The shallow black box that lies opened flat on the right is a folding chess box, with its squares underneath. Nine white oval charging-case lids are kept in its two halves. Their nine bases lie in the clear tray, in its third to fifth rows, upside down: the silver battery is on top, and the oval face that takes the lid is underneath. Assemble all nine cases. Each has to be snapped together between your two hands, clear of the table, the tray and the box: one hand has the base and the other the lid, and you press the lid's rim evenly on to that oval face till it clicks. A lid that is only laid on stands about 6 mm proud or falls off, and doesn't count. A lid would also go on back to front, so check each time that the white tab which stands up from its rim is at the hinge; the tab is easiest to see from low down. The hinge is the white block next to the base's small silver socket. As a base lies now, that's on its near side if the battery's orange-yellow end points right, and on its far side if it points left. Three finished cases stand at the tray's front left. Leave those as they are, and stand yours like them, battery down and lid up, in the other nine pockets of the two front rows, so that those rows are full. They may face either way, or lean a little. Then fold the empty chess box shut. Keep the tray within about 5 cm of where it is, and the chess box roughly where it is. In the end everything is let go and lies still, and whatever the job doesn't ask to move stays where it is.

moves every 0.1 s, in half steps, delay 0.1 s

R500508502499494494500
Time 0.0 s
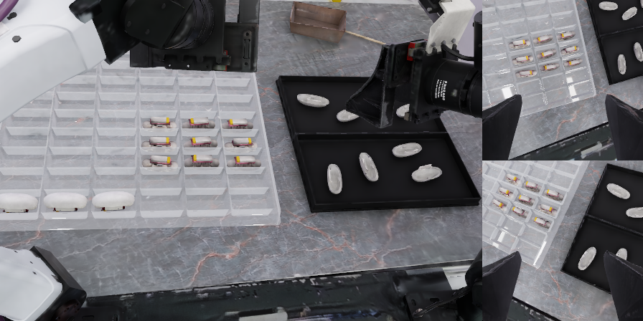C550 R564622381447548570583514553088 L506607375521560577597480489088

R499518504496490489500
R501534506493480476500
R500548508491470467500
R498554508490462461500
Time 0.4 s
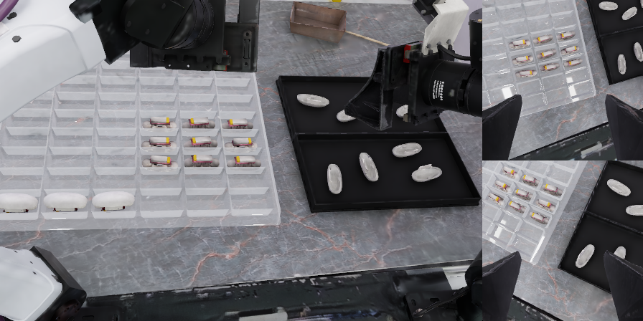C550 R564626381447553566582511556088 L506607375521560577597480489088

R496548507492458461500
R494538507494454464489
R492526509495454466489
R491520512497454467491
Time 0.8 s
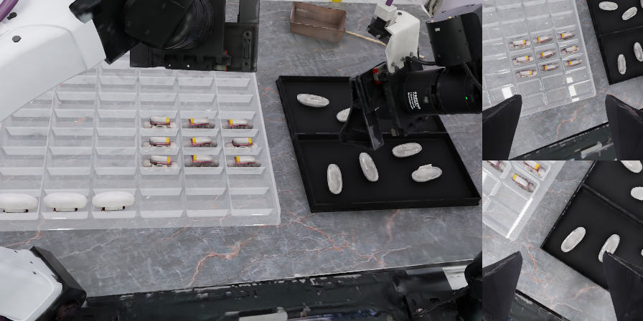C550 R566639383452571552573500568082 L506607375521560577597480489088

R492526510497454465500
R496530511495454464500
R497532514495454464500
R499530516494454464500
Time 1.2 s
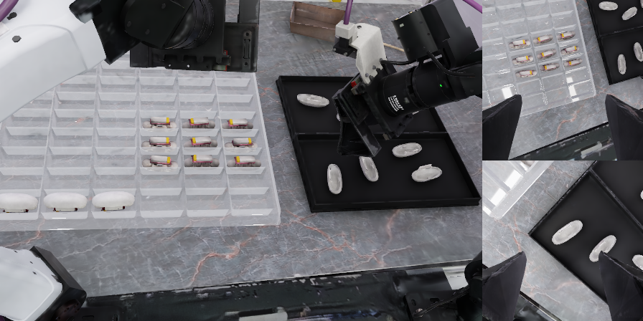C550 R565646384457582537558493581077 L506607375521560577597480489088

R499532516494454464500
R499532516494454464500
R499534514494456464500
R499534514492456463500
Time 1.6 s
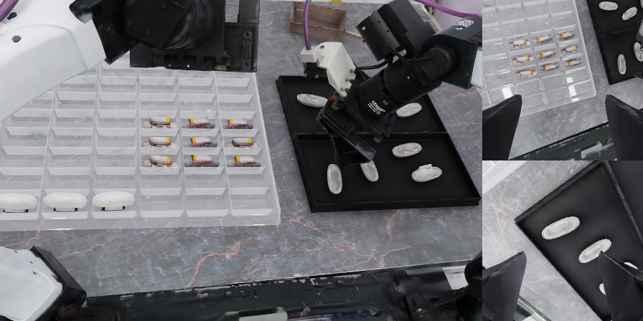C550 R566655386468592524539490591077 L506607375521560577597480489088

R501532515494458464500
R499518512496466472500
R500514508499470475500
R500508508500474480500
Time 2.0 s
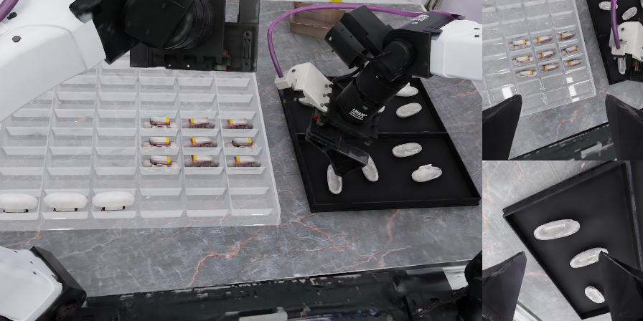C550 R566662388479597514523491597077 L506607375521560577597480489088

R498508510500476482500
R498508510499478484500
R498502508501482486500
R497498505502486490500
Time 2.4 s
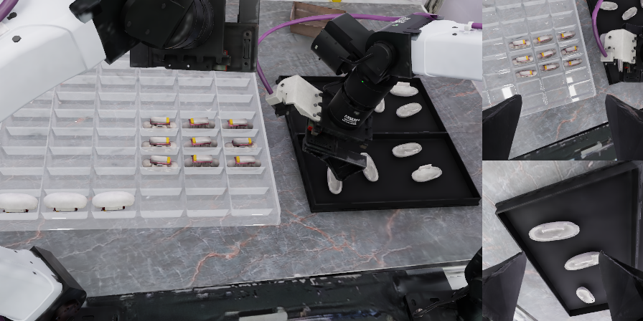C550 R567666388487599510513492599077 L506607375521560577597480489088

R495498505502486490500
R495500505502488492500
R494502507500488492500
R494496507501490494500
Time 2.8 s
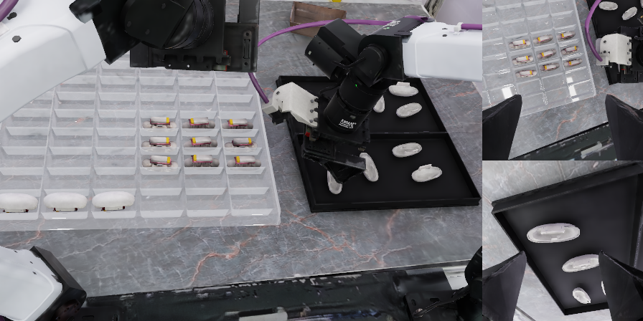C550 R567668388490599508508493599077 L506607375521560577597480489088

R494492507503492497500
R492486507505494497500
R492486507505494497500
R492486507504494499500
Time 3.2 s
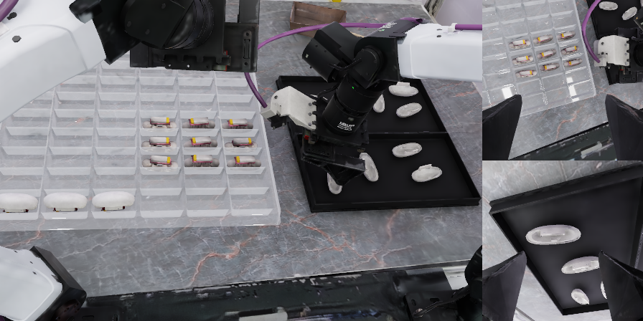C550 R567669388491599508507493600077 L506607375521560577597480489088

R492486507
R495486505
R497490503
R500496498
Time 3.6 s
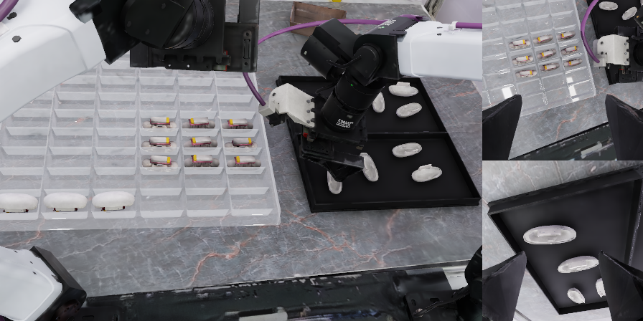C550 R566667389491599509505491599077 L506607375521560577597480489088

R503498497
hold
hold
hold
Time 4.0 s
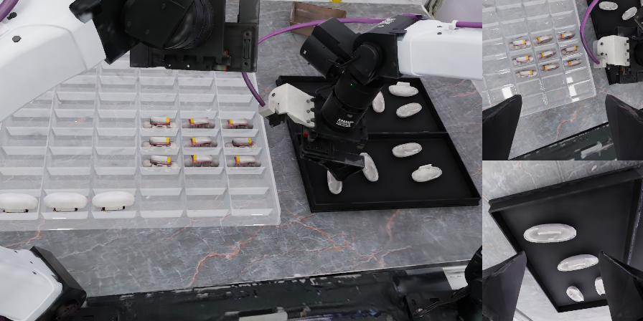C550 R566667389492599509504491600077 L506607375521560577597480489088

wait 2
R494506501498502502500
R490510498495502503500
R490518498494502501500
R495522497492502498500
R497532495491504496500
R499536494489504494500
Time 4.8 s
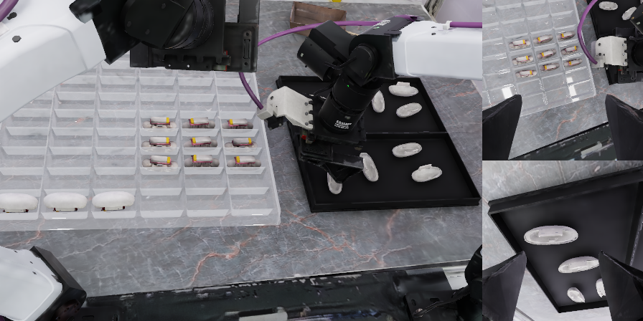C550 R567669389493600507504493600077 L506607375521560577597480489088

R497530495491502496500
R497528495493502496500
R497522495494502499500
R497522495494504499500
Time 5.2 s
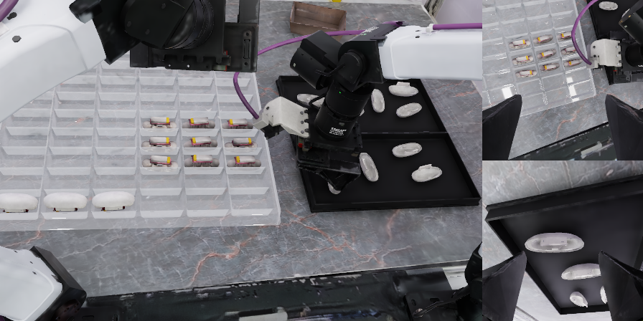C550 R567673388497600503504497600077 L506607375521560577597480489088

R497522495494502499500
R497524493492502498500
R497524493493502496500
R497524493493502496500
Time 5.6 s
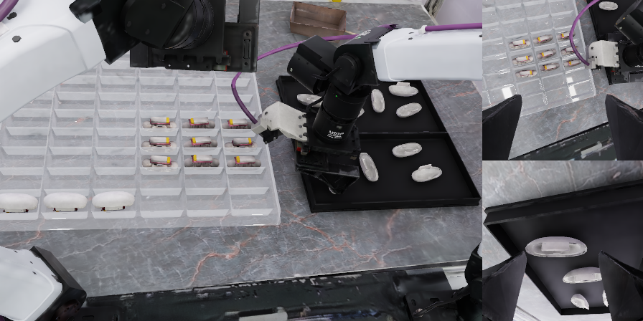C550 R568675388499600501504499600077 L506607375521560577597480489088

R497518495494504499500
R497512497
R494506499
R494506499
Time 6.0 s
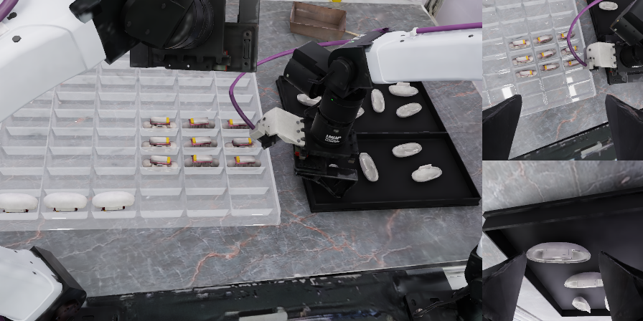C550 R568677387502600499503501600077 L506607375521560577597480489088

R494506499
R494506499
R494506499
R494504499
R496502501
R496500501
hold
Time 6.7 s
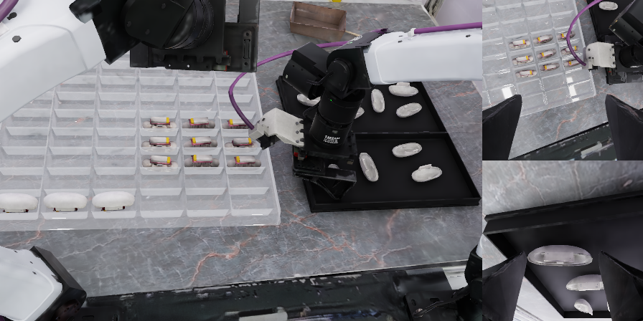C550 R568678387501600498505502600077 L506607375521560577597480489088

hold
hold
hold
R502500500500500500472
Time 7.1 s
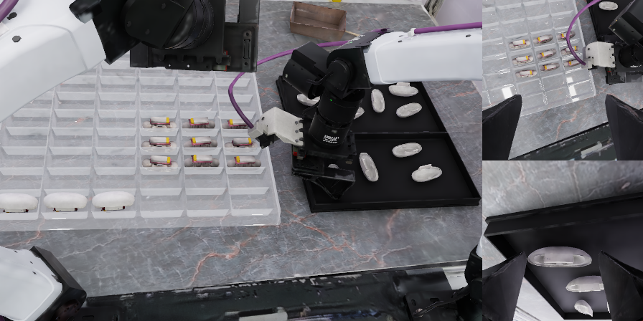C550 R567678387500600498505502600077 L506607375521560577597480489088

R502500500500500500472
R502500500500500500479
R502500500500500500493
R502500500500500500493
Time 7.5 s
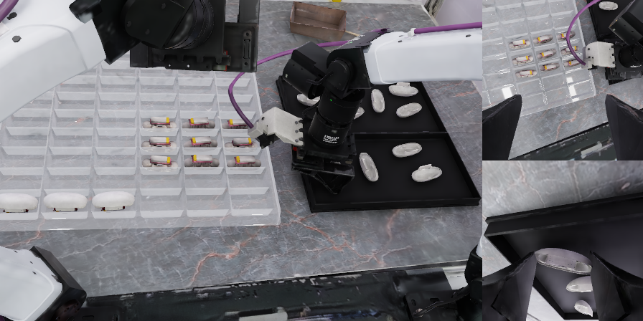C550 R567678387500600498505502600056 L506607375521560577597480489088

R502500500500500500493
R502484500 L503506505499500494500
R502468500 L504512509497500485500
R500454500501498504490 L510524521496502471490
R500444498500498508490 L514522532498502454490
R495434493498496520490 L523516538500502443486
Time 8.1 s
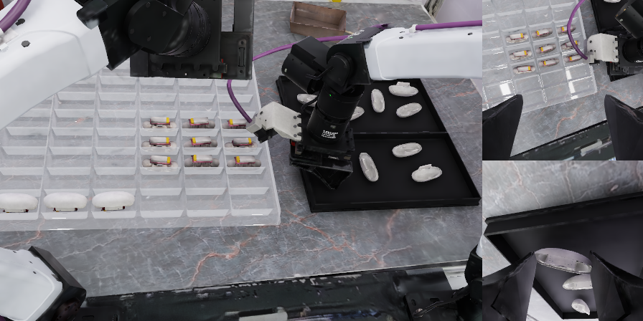C550 R566676388499600499505501600056 L505613376523563574597477490082

R484424497499496533490 L535506538502506435493
R469426501498494545490 L544500540505508431489
R457432501499492553490 L544498542505508431493
R447440501497490559490 L544494542507508430489
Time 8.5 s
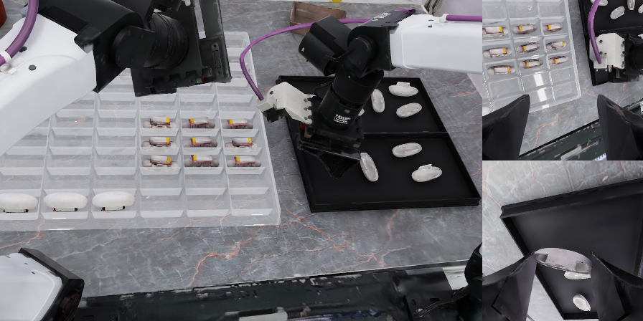C550 R564668388485599498506503600056 L505622381535561571589454496069

R440446505499488563490 L544488542509508430493
R436448504500488566490 L542488542509508430483
R436450502500488566490 L542486544509508430487
R435454498500488566490 L539488547509508432491
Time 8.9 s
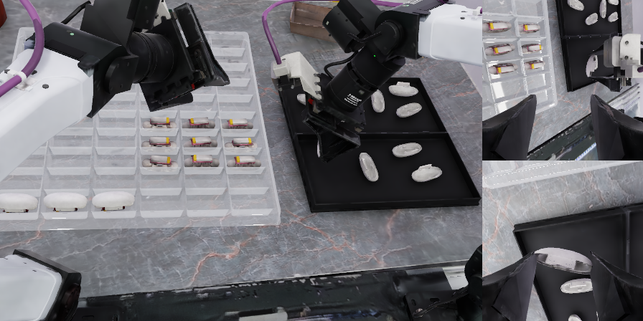C550 R557660390459591497504505600056 L508629385550552569572431499053

R435454498500488566490 L537492547508508434500
R434452500500488567490 L535490546508508434500
R434446500502488568490 L531484546511508433500
R433442500501488570490 L529480545512506433500
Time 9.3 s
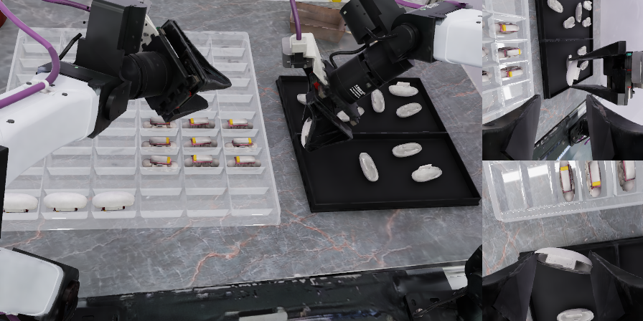C550 R549656391436577495500506600056 L512637391562540567551414504048

R433438500501490570490 L527478545512506433500
R433436500501490572490 L528470539514506434500
R434432502501490572490 L529464535516504434500
R436430502503490572490 L531452519519504443500
